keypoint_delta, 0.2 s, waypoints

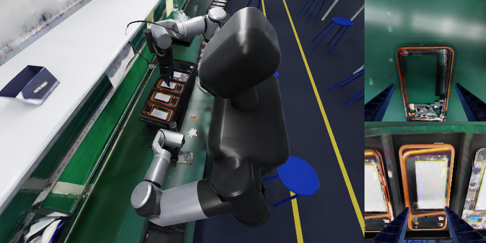R -76 617 658, 1 100 1, 30 -2 95, 56. L -44 861 263, 0 100 0, 4 0 100, 96. Camera 884, 0 86 52, 100 0 0

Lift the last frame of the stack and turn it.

R501500501500499502498500494 L500507500500500503500499494
